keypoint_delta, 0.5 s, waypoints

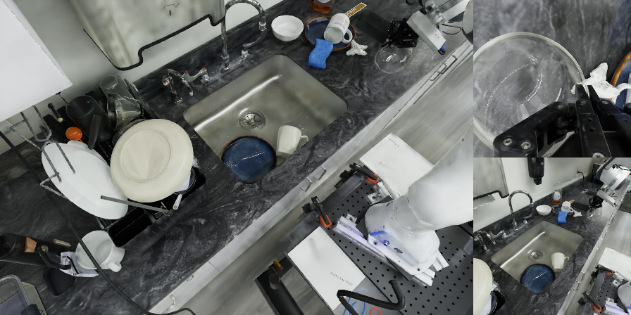R 562 671 819, -37 90 23, -76 -44 48, 5. Camera 774, 0 89 45, 100 0 0

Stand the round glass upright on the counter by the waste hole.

R500516501497498504504502499
